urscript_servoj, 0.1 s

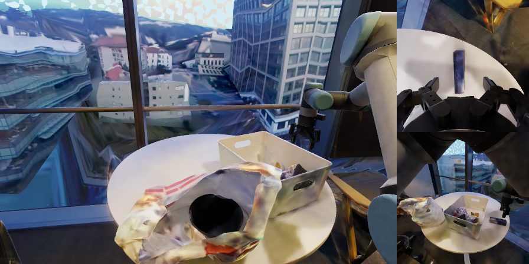R joints -221 -42 74 -121 -90 45, 653 -383 123, -1 1 -100, -100 -8 1, 85. Camera 59 521 543, 82 -44 -36, -47 -89 2
servoj([-3.8486, -0.7335, 1.2902, -2.1113, -1.5740, 0.7812])
rq_move(1)

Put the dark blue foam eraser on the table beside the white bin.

servoj([-3.8478, -0.7433, 1.2806, -2.0980, -1.5740, 0.7820])
rq_move(0)
